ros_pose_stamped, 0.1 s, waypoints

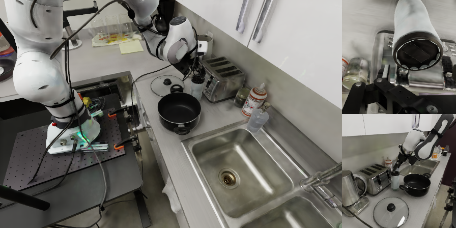R 644 103 209, 43 7 -90, -16 99 0, 87. Camera 204 -548 733, 26 61 -75, 92 -39 0
pose: {position: {x: 0.6440, y: 0.1028, z: 0.2094}, orientation: {x: -0.077, y: 0.972, z: 0.019, w: 0.223}}
gripper: {position: 0.0870}

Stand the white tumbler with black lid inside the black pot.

pose: {position: {x: 0.6465, y: 0.1029, z: 0.2078}, orientation: {x: -0.076, y: 0.971, z: 0.019, w: 0.225}}
